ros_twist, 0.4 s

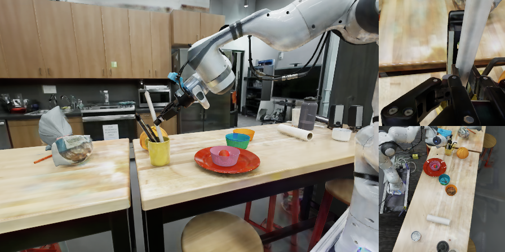R 588 339 178, 37 67 -64, 89 -45 5, 18. Camera -40 654 330, 78 -58 -24, -60 -80 -1

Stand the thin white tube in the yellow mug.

twist: {linear: {x: 0.001, y: 0.000, z: 0.001}, angular: {x: 0.02, y: 0.00, z: 0.01}}
gripper: {position: 0.038}
